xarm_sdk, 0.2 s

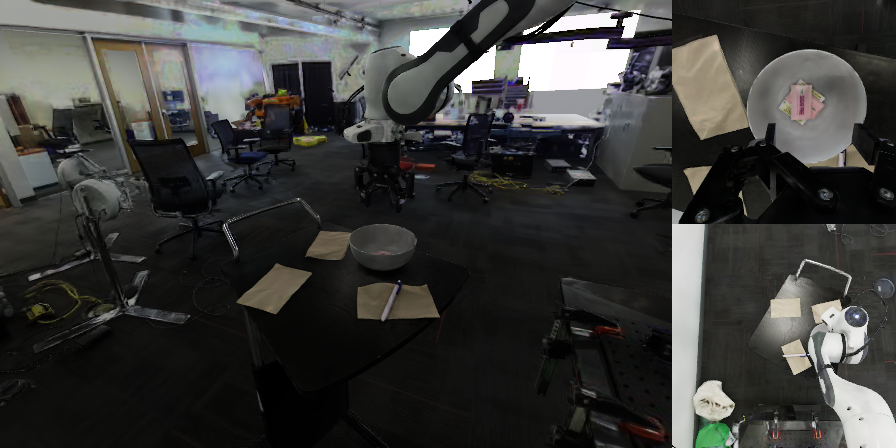R 610 -175 147, 1 -3 -100, -100 7 -1, 78. Camera 378 542 455, 41 -81 -42, -90 -43 -4
arm.set_servo_cartesian([609.9, -174.6, 147.0, -179.3, -1.6, -94.3])
arm.set_gripper_position(747)

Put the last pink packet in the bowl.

arm.set_servo_cartesian([588.4, -170.1, 174.6, -180.2, -0.1, -93.2])
arm.set_gripper_position(738)
